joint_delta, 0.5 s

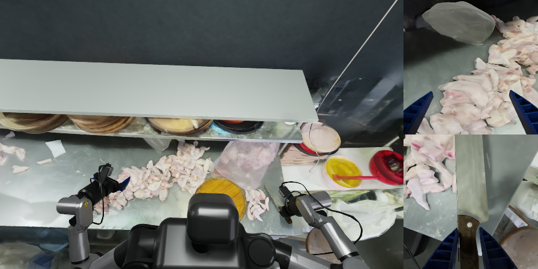R joints 68 -84 -64 -130 83 -69 78, 206 -430 113, 15 6 -99, 43 -90 1, 27. L joints 19 51 57 -123 -88 -78 -65, 336 419 218, 75 -30 -59, -38 -93 0, 102. Camera -97 18 1280, 55 -1 -84, 2 -100 2

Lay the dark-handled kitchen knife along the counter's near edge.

R500514560506511520247473
